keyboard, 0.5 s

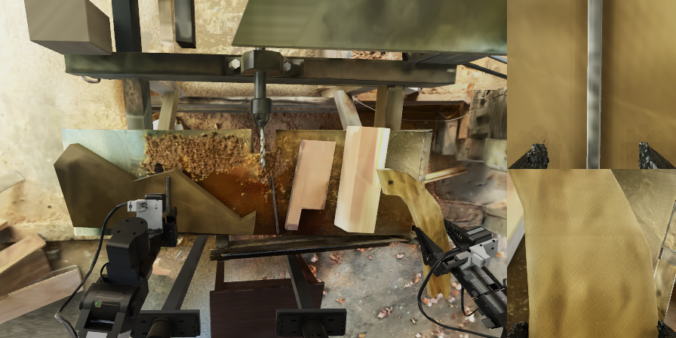R 421 514 -230, -25 77 59, 94 4 34, 61. L -222 580 -212, 1 95 30, 100 0 -4, 47. Camera 637, 1 99 -17, 100 -1 0

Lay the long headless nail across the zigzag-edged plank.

R> x17 L> d16 r53 s7 i2 q4 j1
